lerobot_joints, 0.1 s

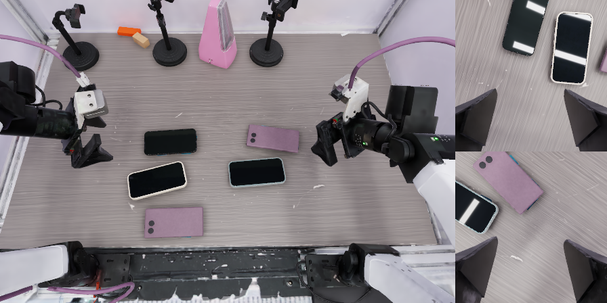R joints -3 65 47 -33 -25 -28, 283 -257 145, 56 41 -72, 59 -81 -1, 85. L joints 10 83 62 -60 44 75, 277 262 146, 24 -66 -72, -93 -36 2, 86. Camera 15 -13 709, 38 -1 -92, 0 -100 1
{"right_j1.pos": -2.6, "right_j2.pos": 65.3, "right_j3.pos": 46.6, "right_j4.pos": -33.4, "right_j5.pos": -25.4, "right_j6.pos": -28.4, "right_grip.pos": 99, "left_j1.pos": 9.8, "left_j2.pos": 82.6, "left_j3.pos": 62.0, "left_j4.pos": -59.9, "left_j5.pos": 44.2, "left_j6.pos": 74.9, "left_grip.pos": 100}

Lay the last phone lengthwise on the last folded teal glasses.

{"done": true}
